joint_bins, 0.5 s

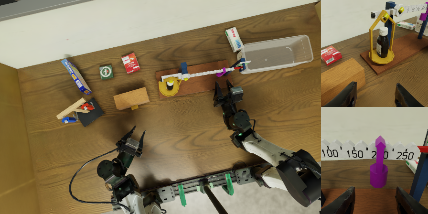R joints 22 101 32 62 23 4, 435 -154 165, 99 -4 -13, -4 -100 -4, 43. L joints 22 68 24 20 59 21, 320 230 195, 77 -60 -22, -62 -79 0, 36. Camera 330 135 935, 9 -1 -100, -22 -97 -1

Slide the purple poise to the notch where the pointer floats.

128 128 128 128 128 128 112 128 128 128 128 128 128 99
